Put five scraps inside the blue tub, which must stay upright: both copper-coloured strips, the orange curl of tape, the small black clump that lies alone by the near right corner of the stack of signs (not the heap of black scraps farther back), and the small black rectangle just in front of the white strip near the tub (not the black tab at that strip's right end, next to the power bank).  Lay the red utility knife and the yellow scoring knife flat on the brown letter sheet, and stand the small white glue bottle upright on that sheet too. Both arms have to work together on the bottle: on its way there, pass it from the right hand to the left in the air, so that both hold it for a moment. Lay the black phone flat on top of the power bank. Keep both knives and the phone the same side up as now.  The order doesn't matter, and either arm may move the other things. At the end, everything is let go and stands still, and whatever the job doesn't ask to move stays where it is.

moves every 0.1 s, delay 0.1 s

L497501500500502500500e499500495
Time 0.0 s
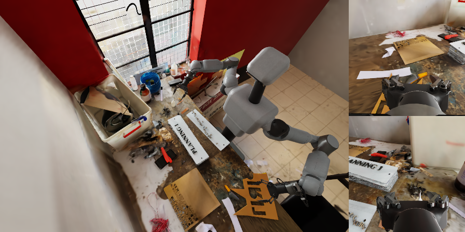C559 R508767462450559437421498561090e636732529 L627765272418557491487498599090e747734340

L489505500499507499500e496499480
L479511500497514497500e490498461
L472517501496521494500e482496445
L468522501495525492500e474492433
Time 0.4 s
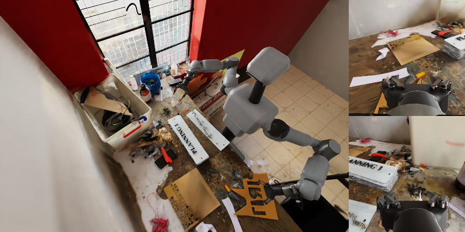C559 R508767462450559437421498561090e636732529 L621769273420560501503501600090e743733330

L469526500494528489500e465487429
L474529498493530485500e456483429
L480529494491530483500e450478433
L486526489490528482500e447474442
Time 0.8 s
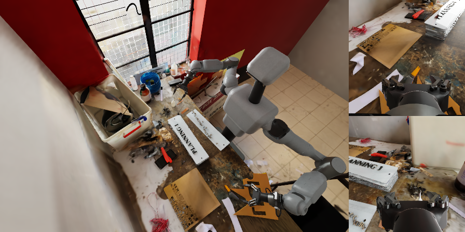C559 R508767462450559437421498561090e636732529 L610780273439575526545506589090e729727303

L493522485490525481500e448474452
L497515482491521483500e453476464
L500510484493515487500e464481476
L501505488495508492500e478488487
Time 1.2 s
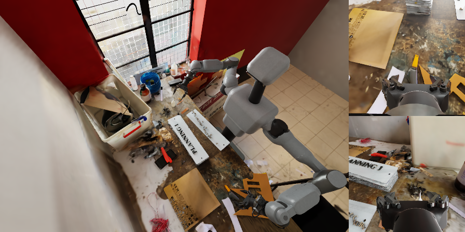C559 R508767462450559437421498561090e636732529 L608789267473591530575501566090e709717284

L501501494498503497500e491494495
L500499498
hold
hold
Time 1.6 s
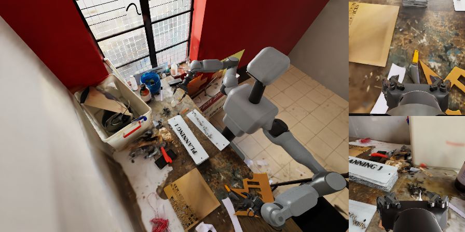C559 R508767462450559437421498561090e636732529 L608789266476593529577500564090e705715282

hold
L498505501502499501460
L498511502504499503460
L500516503504499503468
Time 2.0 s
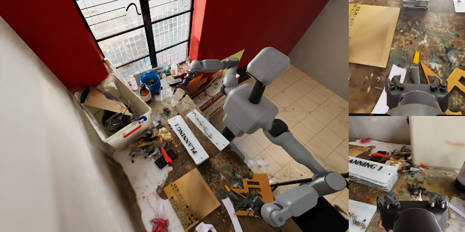C559 R508767462450559437421498561090e636732529 L607790266473591532577500564060e705715282

L501512502503499502487
L500512503503499502500
L498513503503499502500
L500516504504499502500
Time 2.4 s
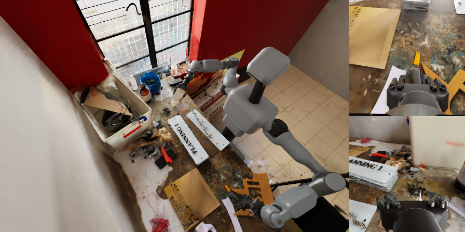C559 R508767462450559437421498561090e636732529 L606795268470589535576500565047e706715282

L500511503
L500510503
L497509504
L499507504500500499473
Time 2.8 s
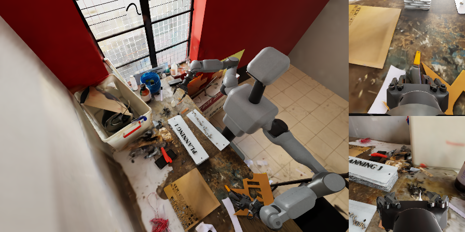C559 R508767462450559437421498561090e636732529 L606799268468587537576500566047e705715282

L500503503500501500473
L500501501500500500481
L501501501500500500483
L501501501500500500483
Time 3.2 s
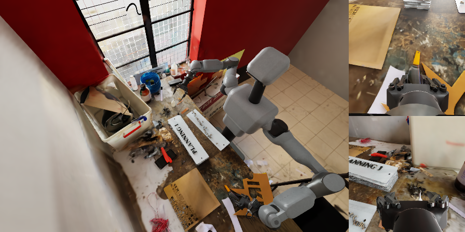C559 R508767462450559437421498561090e636732529 L605800269468587537576500565038e705715281

L500501501500500500483
L501495500
L501489500
L499484500
L498483499
L499484499
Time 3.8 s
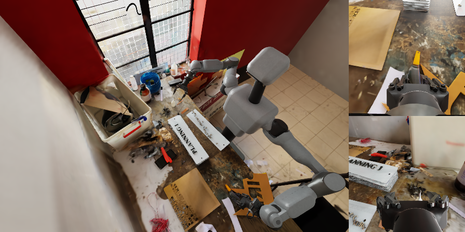C559 R508767462450559437421498561090e636732529 L606796269469587537576499565038e706715282

L499484499
L498483499
L498489499
L499495499
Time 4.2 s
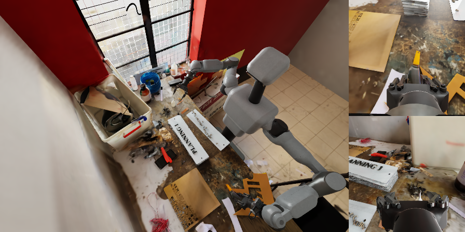C559 R508767462450559437421498561090e636732529 L606790269469587537576500565038e706715282

hold
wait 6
L488499500501498501490e492496496
L458497497502491502490e474487487
L426498493503484502490e452478478
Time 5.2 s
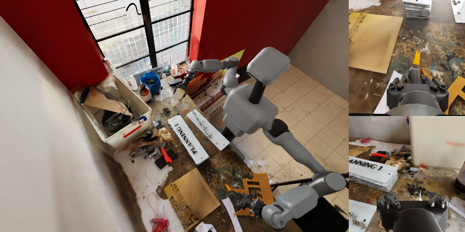C559 R508767462450559437421498561090e636732529 L601789269466586537573500568038e703714281

L412504490502480500490e436474477
L418513487499479497490e432476482
L436516487497482495490e440481489
L463514491498488496490e460488495
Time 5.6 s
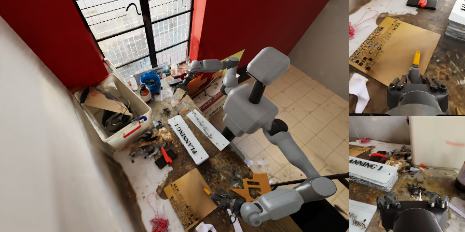C559 R508767462450559437421498561090e636732529 L567790266456586526551500586038e681705273

L487508495499495498490e483495498
L499505496
L500502498
hold
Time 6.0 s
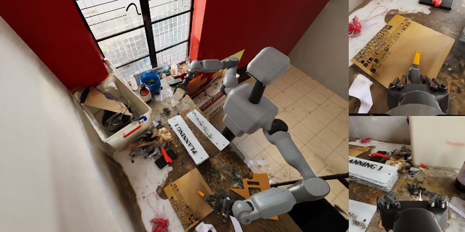C559 R508767462450559437421498561090e636732529 L560792264456587522545500590038e673703272

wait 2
L500507500
L500511500
L501513500
L500509500
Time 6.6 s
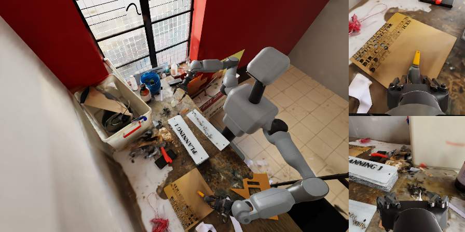C559 R508767462450559437421498561090e636732529 L560795264457588521545500589038e672703272

L500508500
L499508500e495495500
L500506501500500500518e495494500
L501501499500500500518
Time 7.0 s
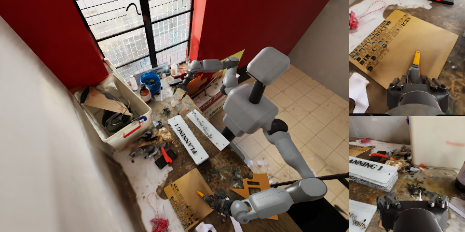C559 R508767462450559437421498561090e636732529 L560798264457587522545500590039e671703272

L501500500500500500514
hold
L501493499
L502487499
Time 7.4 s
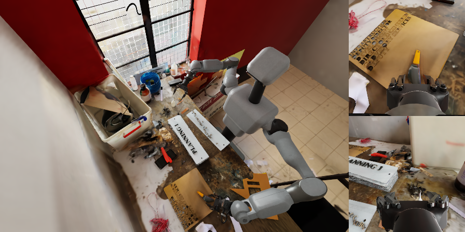C559 R508767462450559437421498561090e636732529 L560798264457587522545500589054e671702272

L503484498
L503485498e504489502
L504485498e503488502
L502491499
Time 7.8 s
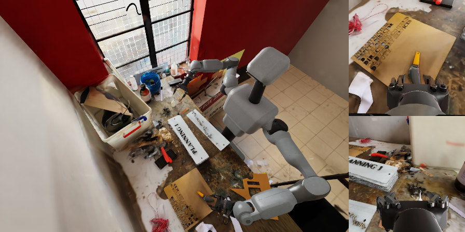C559 R508767462450559437421498561090e636732529 L562793263457587522544500590054e672700273

L500496501
hold
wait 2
L497499502e496498500
L487499505501502499500e484495500
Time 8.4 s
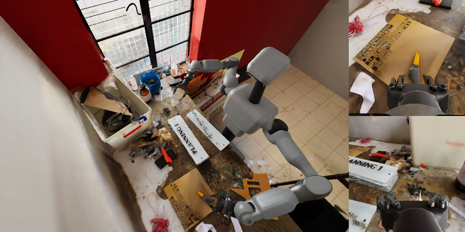C559 R508767462450559437421498561090e636732529 L562791263457587522545500590054e671698273

L472498509500505499500e467491500
L458497515500507500500e452488502
L447497523500508500500e440487506
L439498531500510499500e430489512
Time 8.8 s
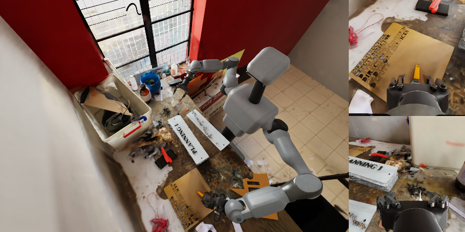C559 R508767462450559437421498561090e636732529 L548790269459587526551499586054e657694274

L431499542501511500500e423493519
L426499553501512502500e422497527
L426500563501513503500e424501534
L430500572502513503500e429505539
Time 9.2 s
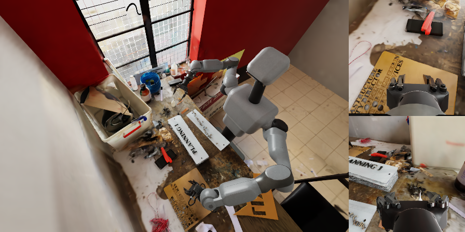C559 R508767462450559437421498561090e636732529 L516788294463586536567498574054e624691285

L437500577502513504500e437508542
L446500575503512504500e447510542
L458499568503510503500e458510538
L469500552502507503500e471509529
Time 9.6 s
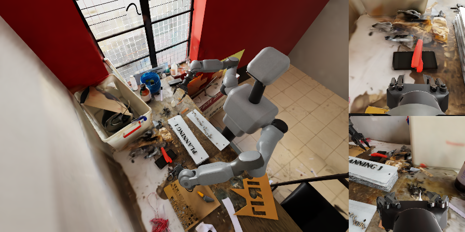C559 R508767462450559437421498561090e636732529 L496787322466582545579499562054e603693299

L482499530501504502500e484505517
L493500511e494503507
L498500501
hold
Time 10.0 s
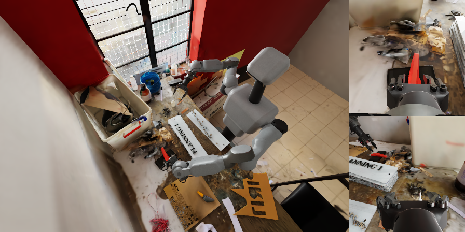C559 R508767462450559437421498561090e636732529 L489787334467581548582500557054e596695306

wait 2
L498506503
L496510506500501500500
L496513509
L495512509500502500500e495516501
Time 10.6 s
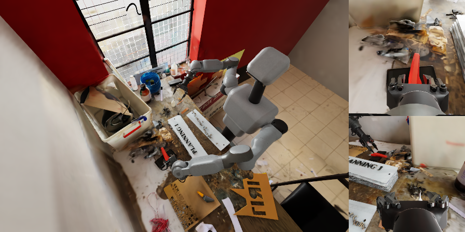C559 R508767462450559437421498561090e636732529 L488790336467581548582499557054e594698307

L495512508e496518500
L494510510501501501500
L496507506
L497507506
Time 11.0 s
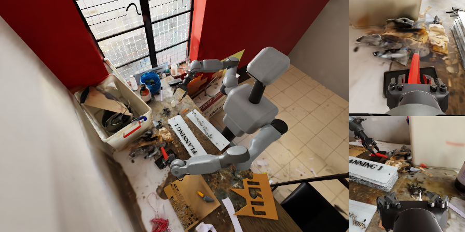C559 R508767462450559437421498561090e636732529 L487794338468581549583500556054e593703308

L496508506
L497506505500501500461e498511501
L499502502500501500461e500508499
L499498501501499500472
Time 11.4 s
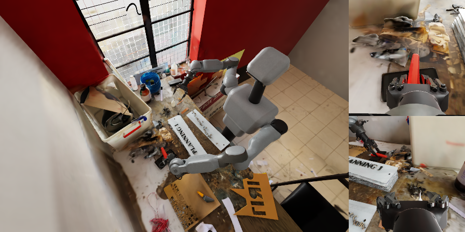C559 R508767462450559437421498561090e636732529 L486797340468581549584500554038e592705309

L500499498501499500482
L500499500501500500482
L500499500500500500482
L499494500
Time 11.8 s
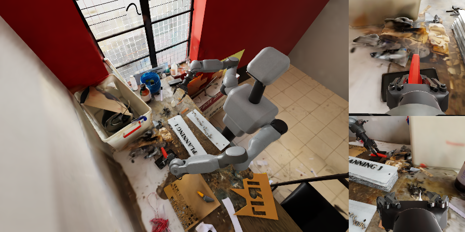C559 R508767462450559437421498561090e636732529 L486796340468581549584500555033e592705308

L500488500
L499483500
L499483500
L500484500e504498495
